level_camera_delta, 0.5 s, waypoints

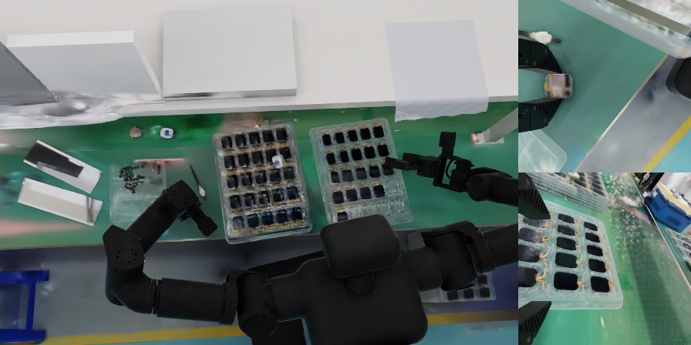R 451 1427 460, -66 63 41, 75 59 31, 108. L -242 1476 288, -13 98 16, -77 0 -64, 36. Camera 1492, 0 96 27, 100 0 0

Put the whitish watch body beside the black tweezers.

R500500500500500500500 L499501501500500501511
